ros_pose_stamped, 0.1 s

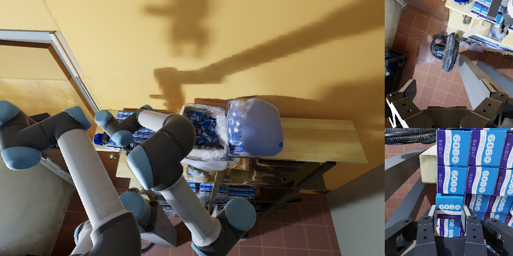R 368 330 27, 0 -21 -98, 100 3 0, 32. L 163 498 355, 2 0 -100, 33 -95 0, 85. Camera -151 -36 1126, 51 3 -86, 5 -100 0
right_pose: {position: {x: 0.3685, y: 0.3296, z: 0.0268}, orientation: {x: 0.692, y: 0.714, z: -0.076, w: 0.076}}
right_gripper: {position: 0.0321}
left_pose: {position: {x: 0.1628, y: 0.4982, z: 0.3548}, orientation: {x: 0.986, y: 0.165, z: 0.013, w: 0.000}}
left_gripper: {position: 0.0849}

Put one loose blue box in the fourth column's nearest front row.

right_pose: {position: {x: 0.3691, y: 0.3301, z: 0.0285}, orientation: {x: 0.692, y: 0.714, z: -0.075, w: 0.077}}
right_gripper: {position: 0.0050}
left_pose: {position: {x: 0.1630, y: 0.4984, z: 0.3548}, orientation: {x: 0.986, y: 0.166, z: 0.013, w: 0.000}}
